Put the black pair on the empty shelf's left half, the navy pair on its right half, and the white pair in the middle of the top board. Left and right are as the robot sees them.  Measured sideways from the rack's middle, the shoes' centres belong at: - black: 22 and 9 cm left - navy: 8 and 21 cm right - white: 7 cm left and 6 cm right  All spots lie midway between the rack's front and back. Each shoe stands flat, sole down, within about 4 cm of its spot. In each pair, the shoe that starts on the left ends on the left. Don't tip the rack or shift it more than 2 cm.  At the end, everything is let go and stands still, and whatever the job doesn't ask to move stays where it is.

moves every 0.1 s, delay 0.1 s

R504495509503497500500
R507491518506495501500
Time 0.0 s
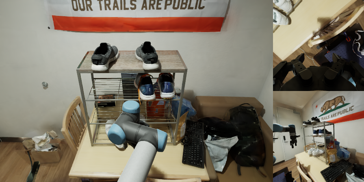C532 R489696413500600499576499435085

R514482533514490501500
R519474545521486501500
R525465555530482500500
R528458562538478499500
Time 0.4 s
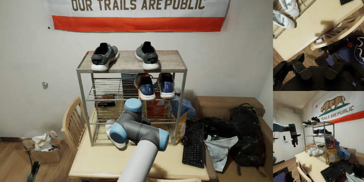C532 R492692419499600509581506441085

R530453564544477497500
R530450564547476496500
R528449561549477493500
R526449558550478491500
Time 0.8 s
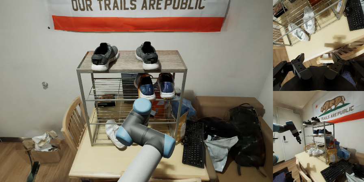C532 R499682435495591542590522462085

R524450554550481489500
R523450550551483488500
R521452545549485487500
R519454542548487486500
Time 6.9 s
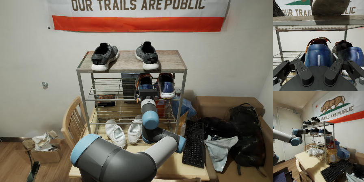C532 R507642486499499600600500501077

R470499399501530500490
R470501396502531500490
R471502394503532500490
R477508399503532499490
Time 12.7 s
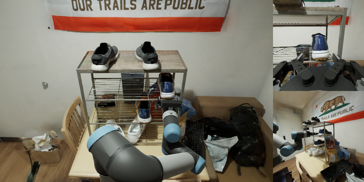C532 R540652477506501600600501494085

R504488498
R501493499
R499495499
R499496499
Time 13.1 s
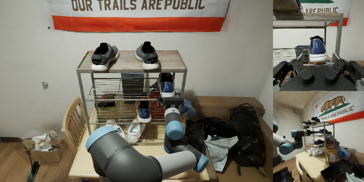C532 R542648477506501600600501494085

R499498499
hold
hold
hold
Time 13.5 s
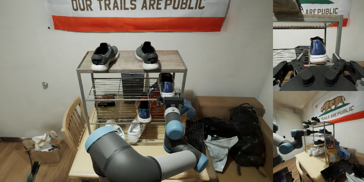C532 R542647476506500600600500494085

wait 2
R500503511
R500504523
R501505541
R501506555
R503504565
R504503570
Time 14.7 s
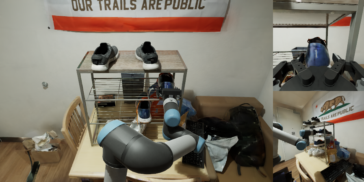C532 R543648499506500600600500494085

R501503525
R501503517
R500503510500500500460
R500503506500500500460
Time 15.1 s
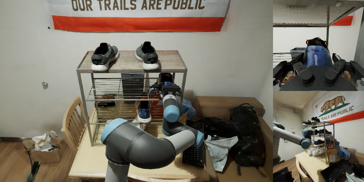C532 R543648506506500600600500494085

R500503504500500500460
R500503503
R500497501500500500460
R500491499500500501460
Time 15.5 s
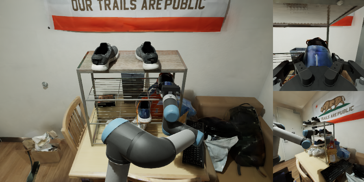C532 R543648507506500600600500494079

R499484493500500501460
R499477488
R499479488
R499483489
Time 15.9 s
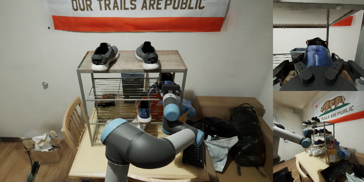C532 R543646506506500600600500494079

R499488492
R499492495
R499495496
R499496497
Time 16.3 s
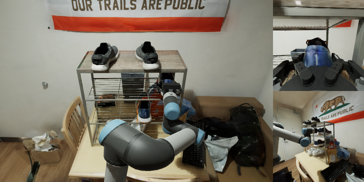C532 R543643504506500600600501494079

R499497497
R499498498
hold
hold
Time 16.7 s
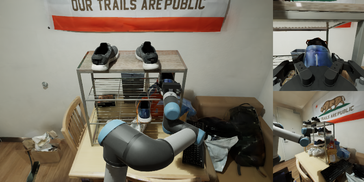C532 R543642504506500600600501494079

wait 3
R496497490501503499490
R491493479502505499490
R482490457503511498490
R473488439504515498490
R465491422503519499490
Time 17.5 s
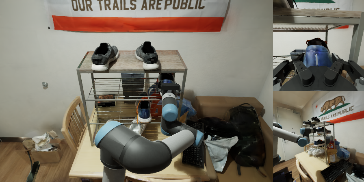C532 R541641499511498599599500489079

R461495411502522499490
R458498404502524500490
R457499400501525500490
R457500397502526500490
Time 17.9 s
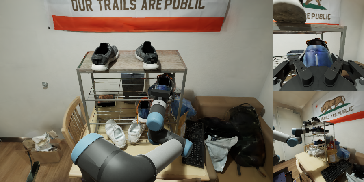C532 R533639479528496596596500472079

R458500396502526499490
R463505398502527499490
R467509401501528499490
R475521416499526500490
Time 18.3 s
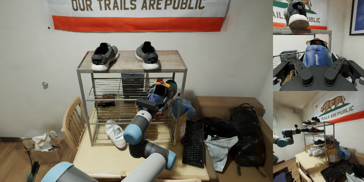C532 R523639454548495588588500452079

R482531429497524501490
R489545449494518503490
R493555465492514504490
R497564487491507506490
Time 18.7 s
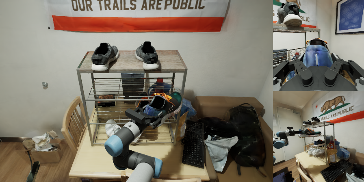C532 R518645437564497577577500436079

R499569505491502507490
R502570530493495507490
R504569549495489506490
R513567564499482503490
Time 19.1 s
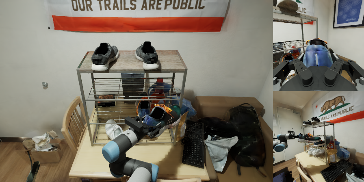C532 R518661437566505575575499433079

R521566574502476500490
R530566577504471498490
R536567578505468497490
R540555580506466496490
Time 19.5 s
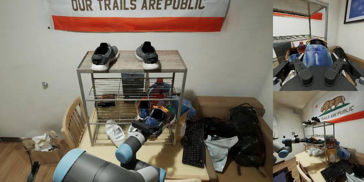C532 R522676454552505585585501448079

R543542582507465496490
R543524586506466497490
R543511590505467498490
R535506589503474499490
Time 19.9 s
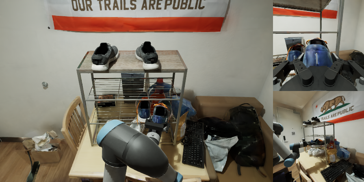C532 R531686474526500597597500474079

R527505588502481499490
R517514574501489500490
R509522562501494500490
R503526545
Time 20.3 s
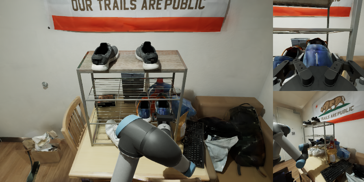C532 R538688494508497600600500492079

R500527531
R500521519
R500515511
R500509507500500500514
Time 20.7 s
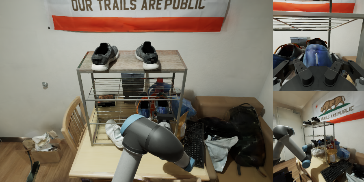C532 R539693503506497600600500494079

R500506504500500500507
R500504503500500500507
R500502502500500500507
R500501501500500500507
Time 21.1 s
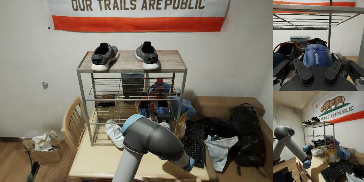C532 R539695504506497600600500494082

hold
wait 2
R498500486
R497499473
R496501452
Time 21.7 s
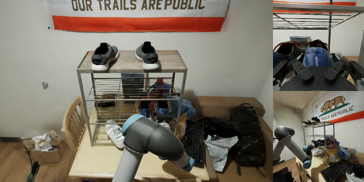C532 R538695503506497600600500494085

R496501434501501502500
R495491430500500499500
R493481430498499496500
R491460440494497488500
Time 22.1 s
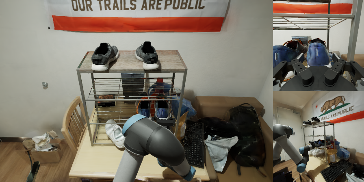C532 R538695490507497600600501493085

R489443449490496480500
R488426462486493473494
R487414471484491467494
R486408478483489465491
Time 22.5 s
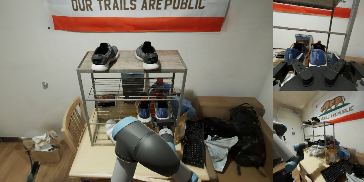C532 R536684478504504600599486497085

R485406482483487464490
R485405484484486463491
R484404485484484463494
R484403486485483462492
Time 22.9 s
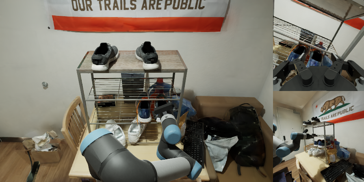C532 R534662475497518598590459511077

R484402486486481462494
R484399487486479462492
R484397487486477461493
R483394487487475460491
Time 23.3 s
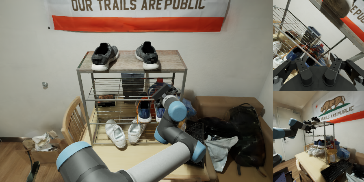C532 R531640473490533594571436530071

R482391486487473459492
R480391487487471459492
R479391489487469459493
R478399493488469462495
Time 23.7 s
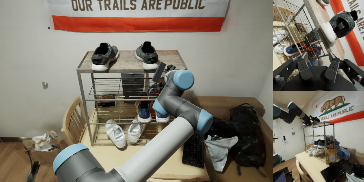C532 R528614470484547587538422550063

R478406496489469464500
R480421498491472470500
R482434499492475474500
R487455499494482482500
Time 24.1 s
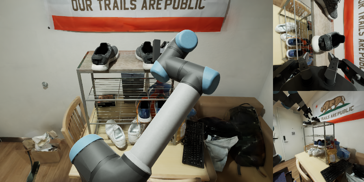C532 R523591470480561577499421562059

R491472499496489489500
R494485499498494494500
R497493499499497497500
R498497499
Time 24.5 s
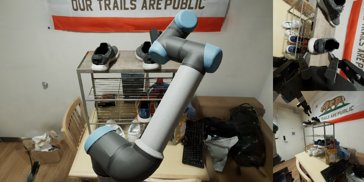C532 R521582470479566572483425564059

R499499499
hold
hold
hold
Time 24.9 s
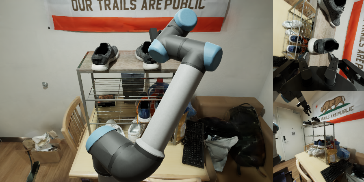C532 R520582470479566572482425564059

hold
R497505508
R494510517501499500500
R491518529
R488524538
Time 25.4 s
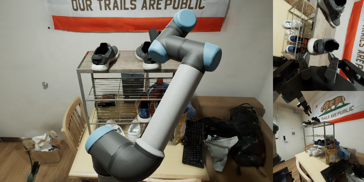C532 R520583471478566572481425564059

R488527538
R489528536
R492525530
R494521524
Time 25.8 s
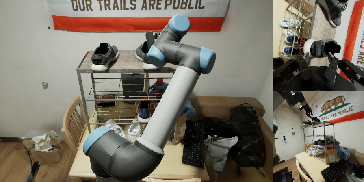C532 R517588480478566572481425563059

R496515517500500500460
R498510511500500500460
R499507507500500500460
R500505504
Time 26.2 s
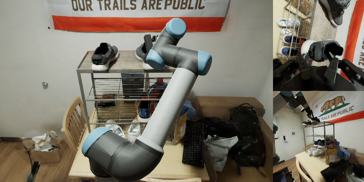C532 R516592484478566572480425563055

R500503503500500501460
R501503502500500501464
R501496500500500501473
R501490498500500501473
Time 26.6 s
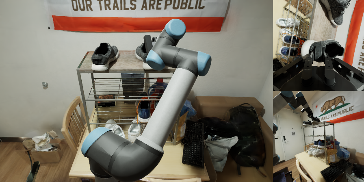C532 R516592485478565572480424562027

R503482492500500501473
R504476487
R504479488500500500477
R503483490500500500477
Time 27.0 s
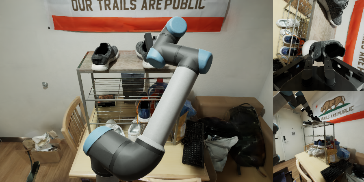C532 R516590484478566572481424563023

R502489493500500500478
R501492496
R501495497
R501496498
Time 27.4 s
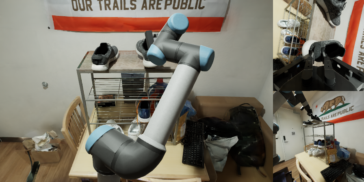C532 R516587482478566572481425563022

R501496498
R501497499
hold
hold
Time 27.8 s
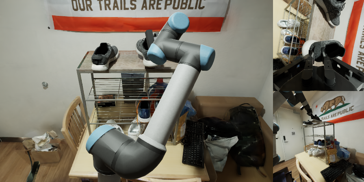C532 R517586481478566572481425563022

hold
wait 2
R493502491500504500490
R487502482500508499490
R474503463500515499490
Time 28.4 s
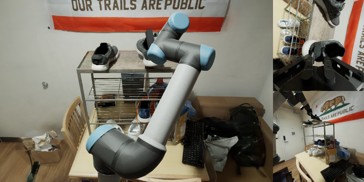C532 R517586481478566572482424563021

R463503447500522499490
R453503431501528500490
R446504420501532500490
R442505413502535500490
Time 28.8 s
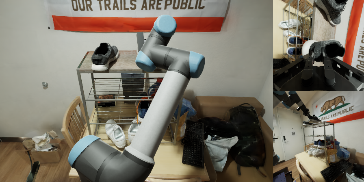C532 R509587471490566575491425565021

R440506408502536500490
R439507406503537499490
R439509405504537499490
R445516407506535499490
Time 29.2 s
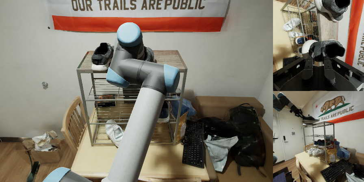C532 R495589450513566574510425565021

R450523410507532499490
R459537419506526499490
R465550428504521500490
R471568444500513500490
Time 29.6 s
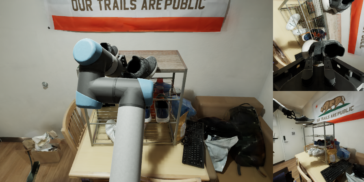C532 R482594429533563570527422557021

R474583457497507501490
R477596471495502502490
R479604480494499502490
R480608488493496503490
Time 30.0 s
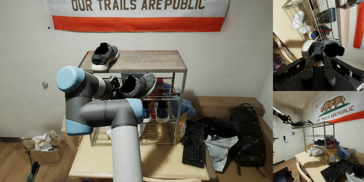C532 R475613418537564567532424556021

R481610493493495504490
R481611500493494505490
R481611506493493505490
R481603521495489503490
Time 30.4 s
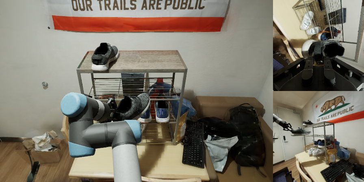C532 R471639417533570564532428562021

R482596534497485501490
R483585552501480499490
R483578566503476497490
R488573577504476497490
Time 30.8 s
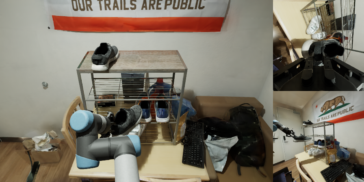C532 R466662424524572565526431567021

R492571583503477498490
R497566589502479499490
R500563593501480500490
R502546599502480500490
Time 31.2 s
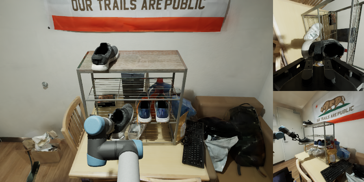C532 R463679444512570571511428569021

R503530604504480500490
R503515604505483500490
R503504604506487500490
R503506589505492500490
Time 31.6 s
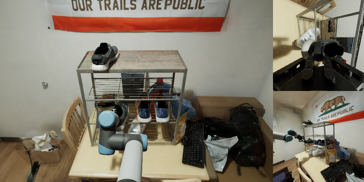C532 R463688468500568573500427568021

R502511574503496500490
R502516553
R501519537
R501515522
